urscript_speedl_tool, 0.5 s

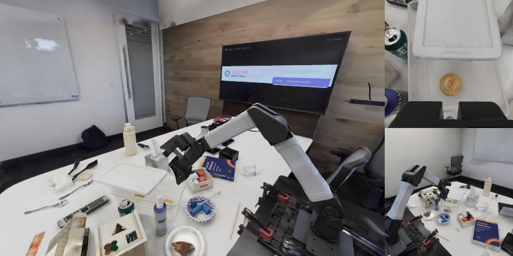R -49 481 588, -57 80 19, 33 2 94, 0. Camera 648, 1 34 94, 100 -3 0

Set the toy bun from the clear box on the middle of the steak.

speedl(in_tool([-0.001, -0.002, -0.001, 0.00, 0.00, 0.00]), a=5)
rq_move(255)
